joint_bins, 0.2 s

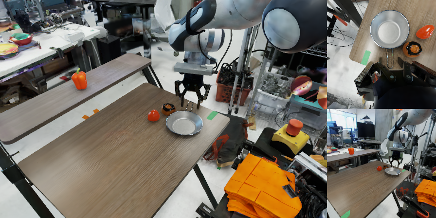R joints -11 66 -19 -66 32 111 29, 634 -224 21, -17 31 -94, 92 39 -4, 62. Camera 254 406 586, 50 -60 -62, -77 -64 0

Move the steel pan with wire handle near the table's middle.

128 128 128 128 128 128 128 178
